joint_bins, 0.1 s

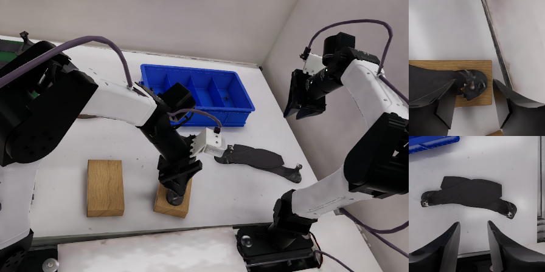R joints -18 73 70 -57 -4 -8, 270 -380 205, 47 -8 -88, -16 -99 0, 36. L joints -57 100 65 -26 40 38, 132 -64 91, -35 -66 -67, -93 32 17, 46. Camera -267 192 715, 61 -39 -69, -25 -92 30

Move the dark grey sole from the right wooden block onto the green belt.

128 128 128 128 128 128 105 128 128 128 128 128 128 135
